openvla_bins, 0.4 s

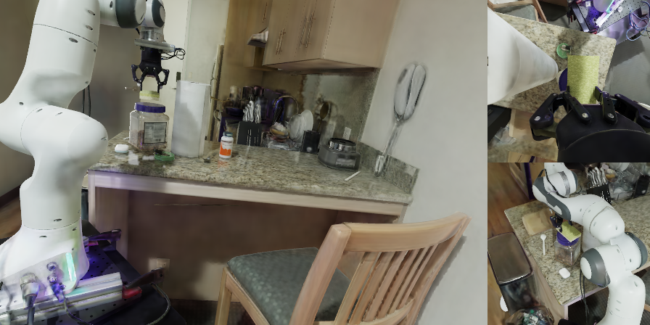R -366 -272 1120, -6 99 8, -94 -3 -33, 59. Camera 333, 15 -95 -28

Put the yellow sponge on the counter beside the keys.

128 128 128 128 128 127 53
